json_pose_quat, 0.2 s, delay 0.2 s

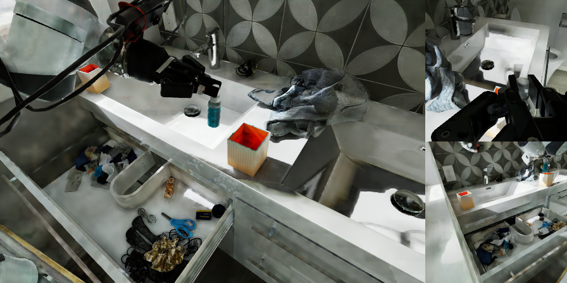R 454 -307 205, 17 -94 -30, -98 -19 2, 15. Camera 111 -489 444, 62 35 -71, 44 -89 -5
{"arm": {"position": [0.454, -0.307, 0.205], "rotation": [0.384, 0.625, -0.509, 0.452], "gripper": 0.015}}

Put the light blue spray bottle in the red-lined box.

{"arm": {"position": [0.469, -0.351, 0.202], "rotation": [0.397, 0.607, -0.502, 0.471], "gripper": 0.000}}
